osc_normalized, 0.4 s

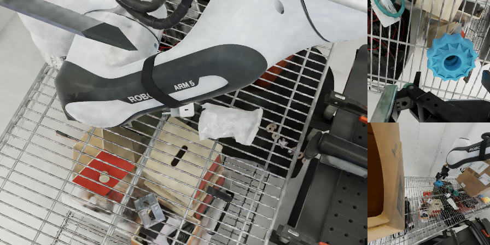R 755 67 95, 3 -7 -100, -29 96 -7, 89. Camera 446 332 845, 17 -34 -92, -90 -44 0

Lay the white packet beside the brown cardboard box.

[-0.319, -0.114, 0.014, 0.026, 0.002, 0.024, -1.00]
